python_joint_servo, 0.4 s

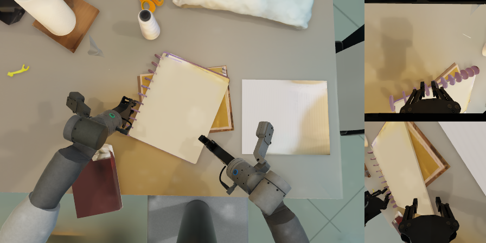R joints -22 12 -19 -119 97 27 -56, 308 -34 30, 42 48 -77, -50 -58 -64, 45. L joints -11 38 28 -105 -128 -10 71, 416 191 21, 36 -16 -92, 85 -35 39, 17. Camera 295 -4 861, 9 5 -99, 0 -100 -5
right.servo_j([-0.376, 0.203, -0.339, -2.084, 1.693, 0.472, -0.980])
right.gripper.move(0.045)
left.servo_j([-0.191, 0.660, 0.497, -1.835, -2.241, -0.175, 1.242])
left.gripper.move(0.017)

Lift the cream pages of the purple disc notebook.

right.servo_j([-0.376, 0.205, -0.341, -2.072, 1.687, 0.471, -0.967])
left.servo_j([-0.208, 0.672, 0.545, -1.850, -2.246, -0.210, 1.236])
left.gripper.move(0.016)
